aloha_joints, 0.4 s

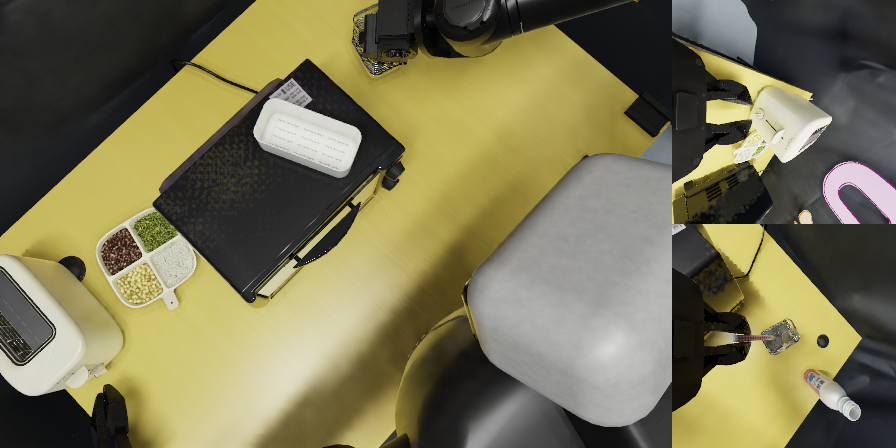R joints 85 -147 -66 -100 -161 -15 -69, 515 -141 159, 26 -17 -95, -51 -86 1, 13. L joints 64 75 -14 -90 128 -43 -43, 235 568 61, 91 -5 -40, 21 -79 58, 27. Camera 167 145 1001, 15 -8 -99, -48 -88 0
[1.118, 1.305, -0.240, -1.573, 2.240, -0.755, -0.752, 0.29, 1.482, -2.560, -1.148, -1.747, -2.814, -0.259, -1.198, 0.14]

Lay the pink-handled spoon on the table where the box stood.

[1.118, 1.305, -0.240, -1.573, 2.240, -0.755, -0.752, 0.29, 1.346, -2.389, -1.151, -2.133, -2.690, -0.374, -1.315, 0.00]
